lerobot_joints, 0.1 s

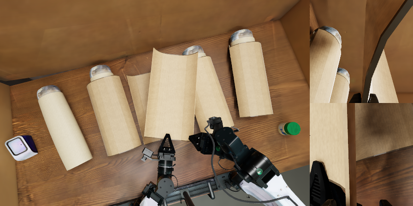R joints 26 69 74 -60 -17 57, 254 -71 274, 38 51 -77, -31 -72 -62, 30. L joints -51 72 19 51 -31 -88, 287 26 225, 94 -35 -3, 2 -2 100, 3. Camera 313 70 1034, 15 -4 -99, -28 -96 0
{"right_j1.pos": 25.9, "right_j2.pos": 69.1, "right_j3.pos": 73.8, "right_j4.pos": -60.0, "right_j5.pos": -17.3, "right_j6.pos": 56.7, "right_grip.pos": 29, "left_j1.pos": -51.1, "left_j2.pos": 72.4, "left_j3.pos": 19.4, "left_j4.pos": 51.3, "left_j5.pos": -31.1, "left_j6.pos": -87.9, "left_grip.pos": 2}

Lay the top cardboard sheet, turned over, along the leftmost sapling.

{"right_j1.pos": 19.2, "right_j2.pos": 67.6, "right_j3.pos": 75.9, "right_j4.pos": -63.2, "right_j5.pos": -19.0, "right_j6.pos": 49.9, "right_grip.pos": 35, "left_j1.pos": -47.4, "left_j2.pos": 64.5, "left_j3.pos": 17.2, "left_j4.pos": 44.7, "left_j5.pos": -29.0, "left_j6.pos": -84.0, "left_grip.pos": 0}
